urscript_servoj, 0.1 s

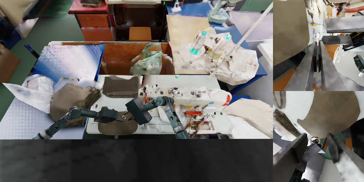R joints -100 105 70 -94 17 79 59, 338 50 141, -1 59 -81, -71 -57 -41, 38. L joints -75 -74 130 -110 -49 55 -25, 318 88 136, 0 -81 -58, -1 -58 81, 2. Torso joints 259. Base. Camera 112 -1 886, 48 0 -88, 0 -100 0
servoj([-1.7532, 1.8401, 1.2261, -1.6400, 0.2960, 1.3838, 1.0318]) # right
rq_move(134) # right
servoj([-1.3050, -1.2886, 2.2673, -1.9132, -0.8601, 0.9594, -0.4416]) # left
rq_move(250) # left
set_torso([0.259])
set_base([0.000, 0.000, 0.0000])

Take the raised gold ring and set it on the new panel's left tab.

servoj([-1.7640, 1.7343, 1.2267, -1.7135, 0.3854, 1.3968, 1.0368]) # right
rq_move(137) # right
rq_move(255) # left
